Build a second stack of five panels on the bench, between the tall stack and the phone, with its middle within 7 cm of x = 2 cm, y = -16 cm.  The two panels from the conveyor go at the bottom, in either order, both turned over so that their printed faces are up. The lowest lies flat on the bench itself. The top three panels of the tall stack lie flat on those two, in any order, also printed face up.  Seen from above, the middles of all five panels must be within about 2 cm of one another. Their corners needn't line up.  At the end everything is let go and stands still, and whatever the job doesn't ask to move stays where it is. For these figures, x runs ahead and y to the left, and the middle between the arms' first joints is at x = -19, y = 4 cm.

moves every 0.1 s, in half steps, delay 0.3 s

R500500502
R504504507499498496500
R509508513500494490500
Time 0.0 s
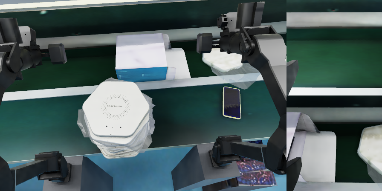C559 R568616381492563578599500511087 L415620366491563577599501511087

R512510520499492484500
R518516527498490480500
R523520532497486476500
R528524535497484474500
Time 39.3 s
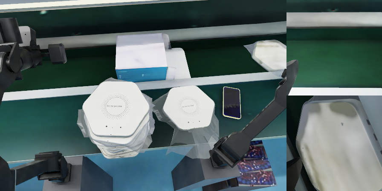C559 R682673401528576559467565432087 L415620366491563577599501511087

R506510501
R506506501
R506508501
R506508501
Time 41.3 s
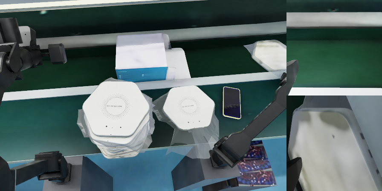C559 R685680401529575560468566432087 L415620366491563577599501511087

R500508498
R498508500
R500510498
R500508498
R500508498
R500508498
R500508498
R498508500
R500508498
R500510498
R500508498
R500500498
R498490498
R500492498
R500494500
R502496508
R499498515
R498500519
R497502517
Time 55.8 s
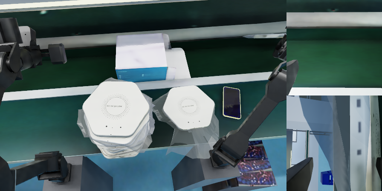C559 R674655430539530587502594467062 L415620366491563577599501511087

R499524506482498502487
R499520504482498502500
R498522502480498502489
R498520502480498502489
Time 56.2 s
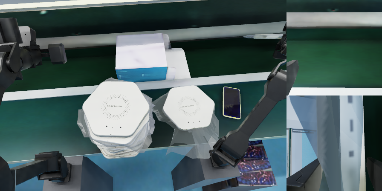C559 R675658430538541583501590456044 L415620366491563577599501511087

R500520502482498502500
R498516500490498502483
R498514498496500501481
R501512496
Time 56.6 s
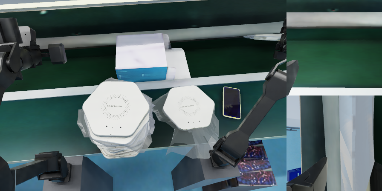C559 R675662430536554576500581442036 L415620366491563577599501511087

R498512498
R498508498500498500481
R498504500500498500481
R498506500500500500484
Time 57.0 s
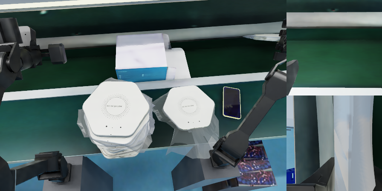C559 R675664430536556575500580440019 L415620366491563577599501511087

R496504501500500502485
R496504503498498502485
hold
R498504500
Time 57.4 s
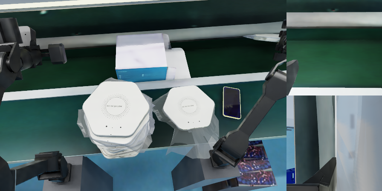C559 R675664429536556575501580440017 L415620366491563577599501511087

R498504498
R498500498
R498494492
R500490488
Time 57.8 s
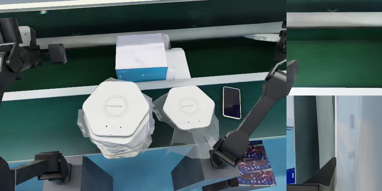C559 R675664430536556575500580440017 L415620366491563577599501511087

R503484485
R505476485
R504482489
R505486495
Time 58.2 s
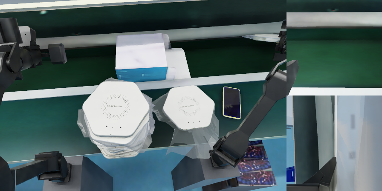C559 R674664428534557575500580439017 L415620366491563577599501511087

R504490499
R504490499
R504490501
R504490501
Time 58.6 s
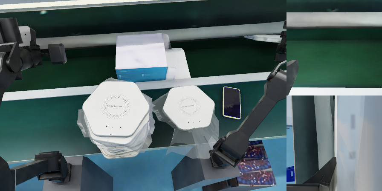C559 R674663427534558574499579439017 L415620366491563577599501511087

R502492500
hold
hold
hold
hold
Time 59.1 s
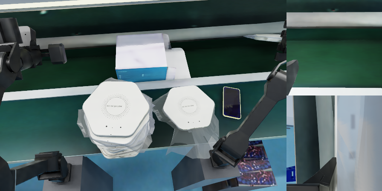C559 R674662427534557575500579439017 L415620366491563577599501511087

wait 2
R500496498500500498490
R493484495499498494490
R482466491498496490490
R469452488497492486490
R458438482495488485490
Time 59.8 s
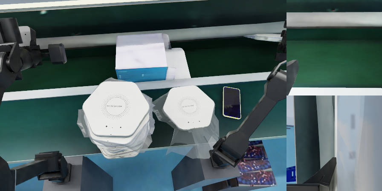C559 R674661427534557575501579439017 L415620366491563577599501511087

R450428475494486481490
R440422467493484477490
R432418459492484473490
R427416450492482471490
